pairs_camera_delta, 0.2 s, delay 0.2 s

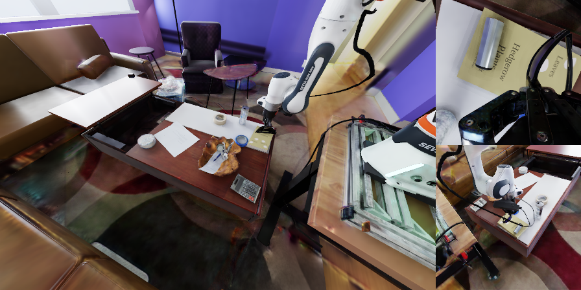R 319 -110 848, 8 63 77, -7 78 -63, 1. Camera 686, 4 -65 -76

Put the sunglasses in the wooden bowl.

position x=+2 y=+2 z=-8 rotation rx=-0.8 ry=+1.3 rz=-0.5 grip=-1
